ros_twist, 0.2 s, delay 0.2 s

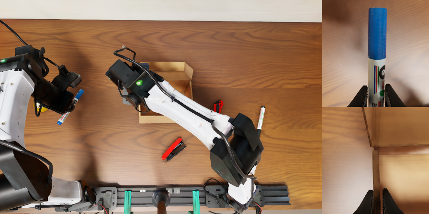R 347 76 116, 38 7 -92, 3 -100 -6, 7. L 290 306 134, 0 -14 -99, -42 -90 13, 15. Camera 64 27 788, 33 -4 -94, -2 -100 3

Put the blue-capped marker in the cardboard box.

right_twist: {linear: {x: 0.001, y: 0.000, z: -0.014}, angular: {x: 0.00, y: 0.00, z: 0.00}}
right_gripper: {position: 0.000}
left_twist: {linear: {x: -0.001, y: -0.013, z: 0.018}, angular: {x: -0.03, y: 0.04, z: -0.07}}
left_gripper: {position: 0.000}
